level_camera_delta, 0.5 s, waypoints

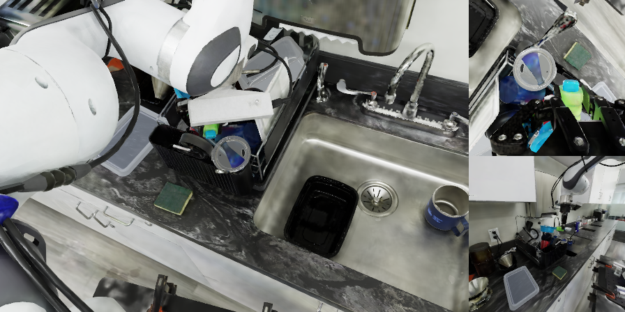R -142 625 473, -25 97 1, -94 -25 -22, 34. Camera 1046, -12 83 54, 99 14 0

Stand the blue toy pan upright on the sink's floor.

R504496491499500498466
